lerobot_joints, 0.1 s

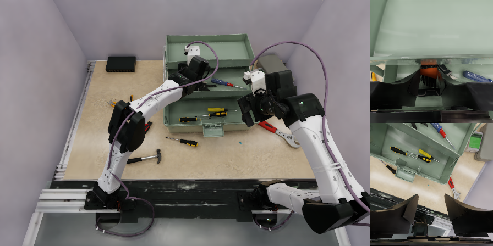R joints 16 68 77 -61 -1 -12, 267 -239 246, 57 18 -80, 42 -90 10, 72. L joints -40 129 115 -23 -35 -25, 510 -12 160, 86 3 -52, 5 -100 1, 48. Camera -109 12 864, 48 0 -88, 0 -100 0
{"right_j1.pos": 15.7, "right_j2.pos": 68.5, "right_j3.pos": 77.3, "right_j4.pos": -61.4, "right_j5.pos": -0.9, "right_j6.pos": -12.1, "right_grip.pos": 78, "left_j1.pos": -39.9, "left_j2.pos": 129.0, "left_j3.pos": 115.3, "left_j4.pos": -23.3, "left_j5.pos": -34.6, "left_j6.pos": -24.9, "left_grip.pos": 52}

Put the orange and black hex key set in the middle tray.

{"right_j1.pos": 15.7, "right_j2.pos": 68.5, "right_j3.pos": 77.3, "right_j4.pos": -61.4, "right_j5.pos": -0.9, "right_j6.pos": -12.1, "right_grip.pos": 79, "left_j1.pos": -39.9, "left_j2.pos": 129.0, "left_j3.pos": 115.3, "left_j4.pos": -23.2, "left_j5.pos": -34.6, "left_j6.pos": -24.7, "left_grip.pos": 6}
